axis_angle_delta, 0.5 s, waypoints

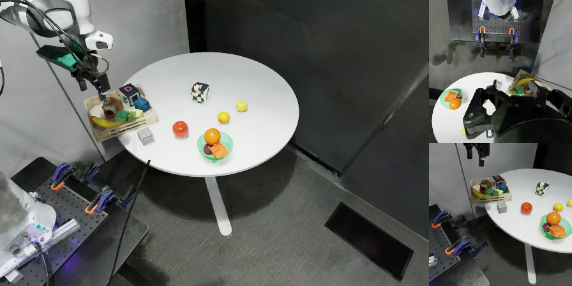R 393 30 333, -16 5 -99, 1 100 5, 88. Camera 23 -665 853, 57 33 -75, 50 -86 0

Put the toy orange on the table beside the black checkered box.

position: 12.7 -17.3 -6.9; rotation: 0.01 -0.22 0.97 22.3
